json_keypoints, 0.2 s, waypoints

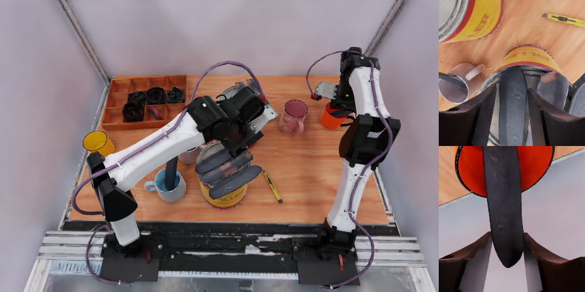R 476 -475 137, 16 -37 -92, 94 -24 26, 36. L 251 -22 228, 37 -35 -86, -82 -56 -12, 40. Camera -118 12 854, 51 2 -86, 2 -100 -2
{"right": {"points": [456.5, -431.5, 246.8, 449.2, -468.5, 129.4, 502.0, -482.1, 144.0]}, "left": {"points": [206.9, 20.0, 331.2, 226.4, -39.2, 224.3, 275.8, -5.2, 231.5]}}

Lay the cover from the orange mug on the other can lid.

{"right": {"points": [419.5, -425.5, 299.0, 441.8, -467.7, 188.4, 458.6, -475.0, 196.4]}, "left": {"points": [204.2, 34.8, 367.5, 224.4, -23.7, 260.5, 272.5, 9.8, 267.6]}}
